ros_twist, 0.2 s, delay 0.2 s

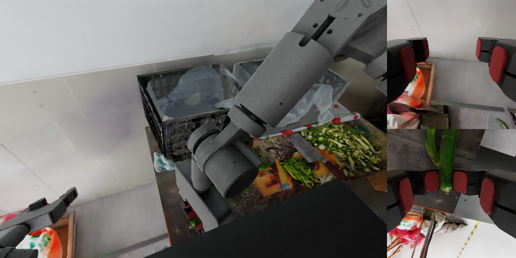R 326 -112 19, 0 0 -100, -97 -26 0, 3. L 704 437 -129, 74 4 -68, 4 -100 -2, 106. Base. Head -20 46. Camera 133 -20 710, 66 -25 -71, -34 -94 0

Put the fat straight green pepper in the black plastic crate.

right_twist: {linear: {x: 0.002, y: 0.001, z: 0.027}, angular: {x: 0.01, y: 0.00, z: 0.00}}
right_gripper: {position: 0.001}
left_twist: {linear: {x: 0.000, y: 0.000, z: 0.000}, angular: {x: 0.00, y: 0.00, z: 0.00}}
left_gripper: {position: 0.106}
cmd_vel: {linear: {x: 0.000, y: 0.000}, angular: {z: 0.00}}
head: {pan: 0.00, tilt: 0.00}
